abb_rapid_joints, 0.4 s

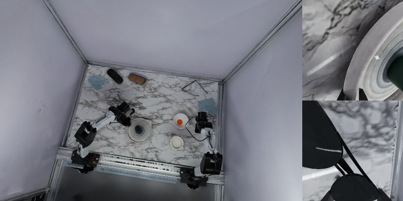R joints 5 100 68 -56 19 8, 316 -429 65, 7 -32 -95, -9 -95 31, 52. L joints -32 118 79 -49 29 -11, 283 128 24, -21 -43 -88, -32 -82 48, 16. Camera 64 -65 1439, 29 4 -96, 15 -99 1
T_ROB_R: MoveAbsJ [4.8,99.6,67.7,-56.1,18.7,8.5], vmax, fine, tool0;
T_ROB_R: g_MoveTo 52.4;
T_ROB_L: MoveAbsJ [-31.7,117.6,79.2,-49.0,29.1,-10.7], vmax, fine, tool0;
T_ROB_L: g_MoveTo 15.8;

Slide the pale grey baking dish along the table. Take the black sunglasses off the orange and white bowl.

T_ROB_R: g_MoveTo 44.9;
T_ROB_L: MoveAbsJ [-31.6,117.3,79.6,-49.1,29.8,-10.8], vmax, fine, tool0;
T_ROB_L: g_MoveTo 15.4;
